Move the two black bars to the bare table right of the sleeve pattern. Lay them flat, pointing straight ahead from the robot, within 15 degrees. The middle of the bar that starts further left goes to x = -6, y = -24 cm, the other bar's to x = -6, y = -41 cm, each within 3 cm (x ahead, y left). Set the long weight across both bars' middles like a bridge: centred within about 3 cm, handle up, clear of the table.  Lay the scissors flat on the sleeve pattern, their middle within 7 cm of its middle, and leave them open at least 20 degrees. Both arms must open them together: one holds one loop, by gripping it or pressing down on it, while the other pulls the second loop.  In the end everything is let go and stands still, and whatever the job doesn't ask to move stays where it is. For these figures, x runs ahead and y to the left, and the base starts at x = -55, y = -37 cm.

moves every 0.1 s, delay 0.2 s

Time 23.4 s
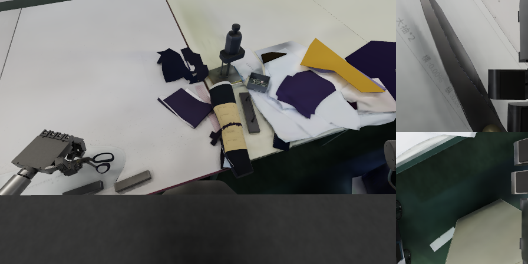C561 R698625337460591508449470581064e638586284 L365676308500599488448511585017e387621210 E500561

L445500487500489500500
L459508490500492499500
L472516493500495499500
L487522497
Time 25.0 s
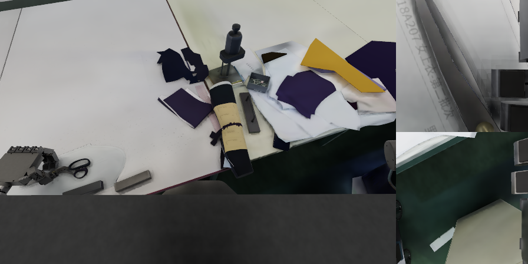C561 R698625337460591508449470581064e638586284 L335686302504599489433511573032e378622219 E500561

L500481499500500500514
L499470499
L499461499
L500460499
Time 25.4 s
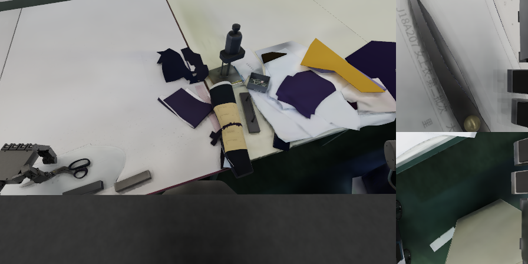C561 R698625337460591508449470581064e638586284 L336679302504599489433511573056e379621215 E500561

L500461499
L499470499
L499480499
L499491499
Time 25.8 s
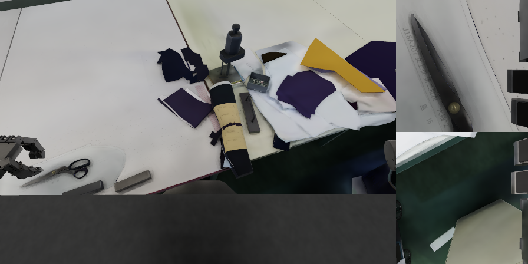C561 R698625337460591508449470581064e638586284 L336662302505599489433511573056e377618207 E500561

hold
hold
hold
hold
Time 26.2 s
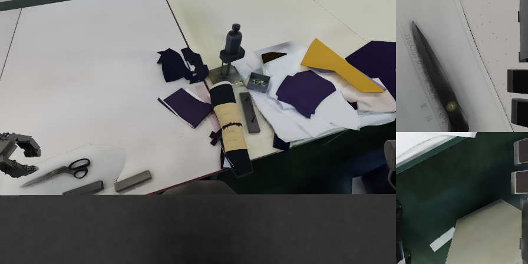C561 R698625337460591508449470581064e638586284 L336658302504599489433511573056e375617205 E500561

B496503506
B493505511
B489508515
B486510519
B485511520
B484511521
B484511521
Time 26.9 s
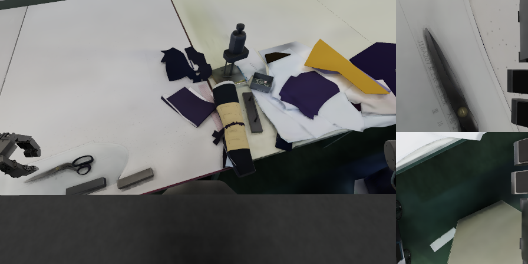C561 R698629333460591508449470581064e638590280 L335661298504599489433511573056e375620201 E500561

B484511521
B484512521
B484512521
B484512521
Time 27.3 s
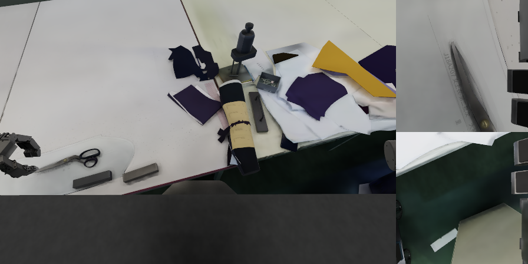C562 R696625338459591508449470580064e636586284 L334658301504599489433511573056e374617205 E500561

B488509516
B492506511
B495503506
hold
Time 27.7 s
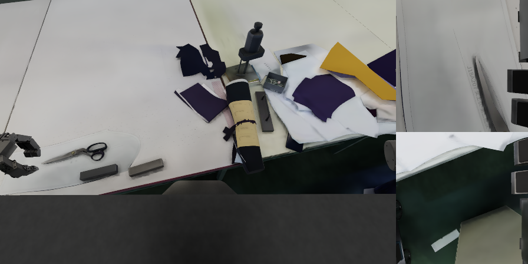C561 R698624334460591508450470581064e638585282 L335656303504599489434511574056e374615206 E500561

hold
hold
hold
L510501503500501501500
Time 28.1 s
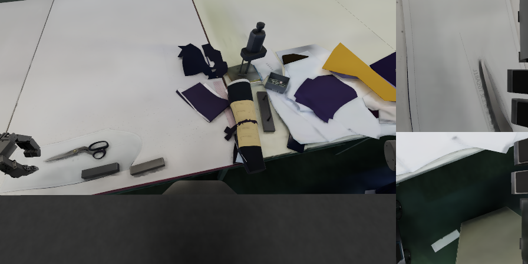C561 R699624334460591509450470581064e638585281 L336656303504599489434511574056e375615207 E500561

L520502506
L535503509499502503505
L545504512499504504505
L551504514500504504505
L553505515499503505500
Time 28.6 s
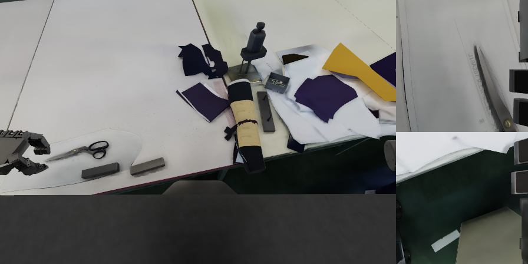C561 R699624334460591509450470581064e638585281 L346657306499599488435509576060e381616205 E500561

L556505514499504504500
L556505513499504504500
L556504510499504504507
L556504507500504504507
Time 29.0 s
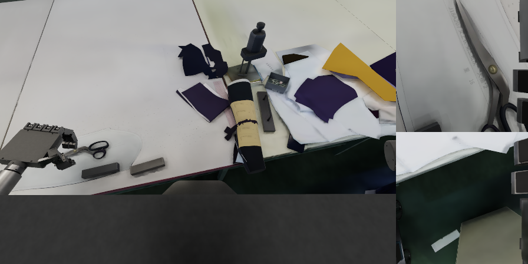C561 R699624334460591509450470581064e638585281 L370660312491599486440506579065e395617205 E500561

L557505503500503503500
L558505500499502501500
L558504496499501501500
L557504493500501501500
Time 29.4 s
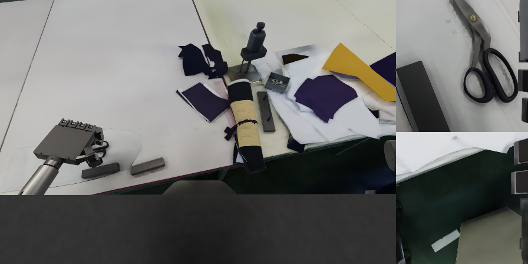C561 R699624334460591509450470581064e638585281 L394662314484598487444502583072e413613204 E500561

L558505491500502500500e538469493
L558506489e534467495
L556505489499501499500
L552504490499501500500
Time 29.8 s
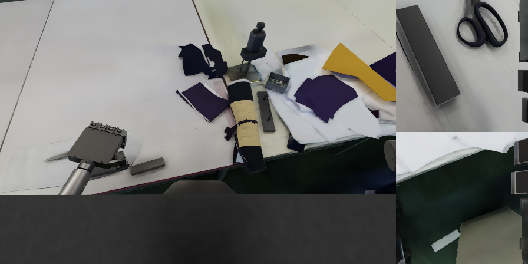C561 R699624334460591509450470581064e638585281 L418664311478597487446499584072e430601202 E500561

L540510493
L532517495
L516520498
L504521500
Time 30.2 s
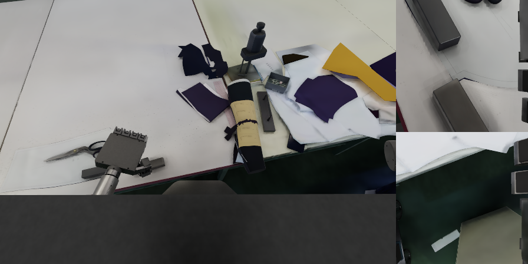C561 R699624334460591509450470581064e638585281 L436668307477596486447499585072e436594199 E500561

L499513500
L500503500
hold
hold
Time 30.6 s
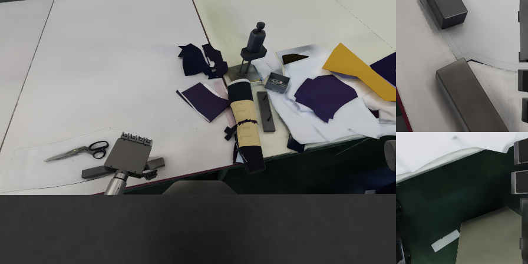C561 R699624334460591509450470581064e638585281 L439675306478597486447501585072e435596202 E500561

hold
L499507501
L498514502
L498516501
L499515501
L500513501
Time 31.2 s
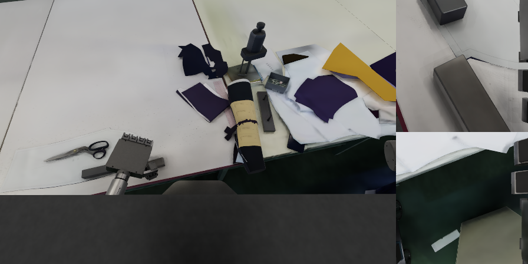C561 R699624334460591509450470581064e638585281 L439678307479597486447501585072e435598203 E500561

L500512500
L499508503500499500480
L498503505500499500480
L499501504500500500465
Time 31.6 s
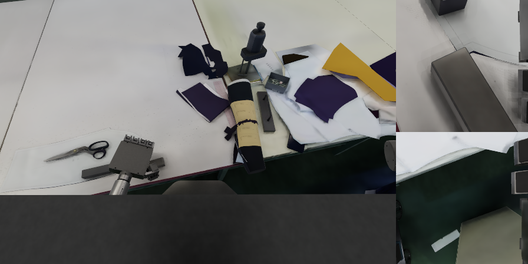C561 R699624334460591509450470581064e638585281 L438683308478597487447500585065e434600206 E500561

L500500501500500500471
L500500500500500500488
L500500500500500500495
hold
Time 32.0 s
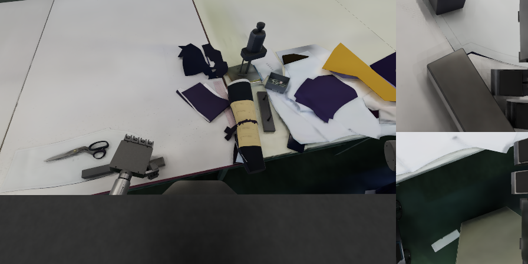C561 R699624334460591509450470581064e638585281 L438684309478597486447500585029e435601207 E500561

hold
L500500500500500500506
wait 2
L500494500
L500487500
L500478500
L500472501
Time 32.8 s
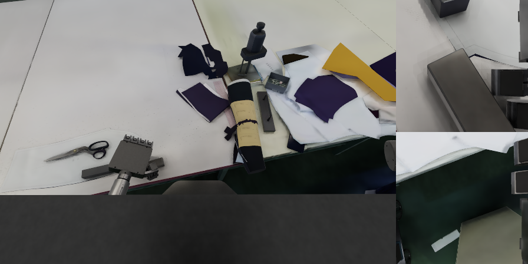C561 R699624334460591509450470581064e638585281 L437683308478596485447501585029e435600206 E500561

L500475501
L500480501
L500490501
L500497501
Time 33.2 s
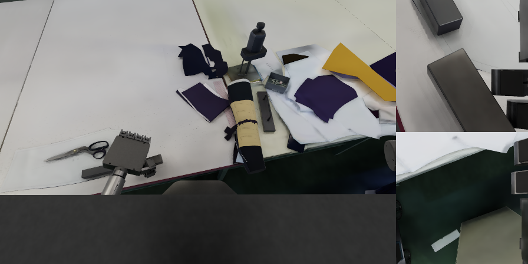C561 R699624334460591509450470581064e638585281 L438673308478596485447501585029e436596202 E500561

hold
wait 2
L500492500
L500485500
L500477500
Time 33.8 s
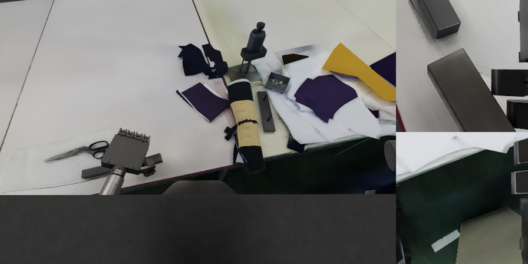C561 R699624334460591509450470581064e638585281 L438670308478596485447501585029e435595201 E500561

L500471500
L501476501
L501482500
L501491500
